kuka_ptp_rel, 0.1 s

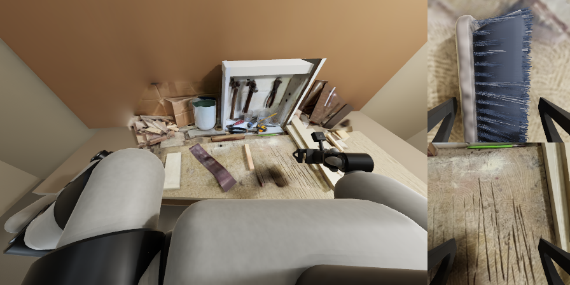R joints 27 31 40 -139 23 69 -25, 448 -395 155, 70 1 -71, 0 -100 -1, 89. L joints 0 59 3 -80 -4 21 -65, 441 513 27, 20 -20 -96, -68 -74 2, 86. Torso joints 680. Base. Camera 63 63 646, 70 0 -72, 0 -100 -1

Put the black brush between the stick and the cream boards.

R: GRIP(90.0)
L: PTP_REL {A1 0.00, A2 0.00, A3 0.00, A4 0.00, A5 0.00, A6 0.00, A7 0.07}
L: GRIP(70.1)
